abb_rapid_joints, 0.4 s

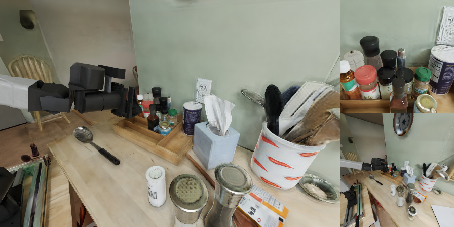R joints -17 82 59 3 -31 -9, 433 -44 175, 92 26 -28, 27 -96 -2, 49. Camera 233 -485 414, 57 67 -48, 76 -65 -1
MoveAbsJ [-16.7,81.6,59.5,3.3,-31.3,-9.0], vmax, fine, tool0;
g_MoveTo 49.2;

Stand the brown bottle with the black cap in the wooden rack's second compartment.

MoveAbsJ [-17.0,81.2,59.8,3.1,-31.6,-9.4], vmax, fine, tool0;
g_MoveTo 50.3;
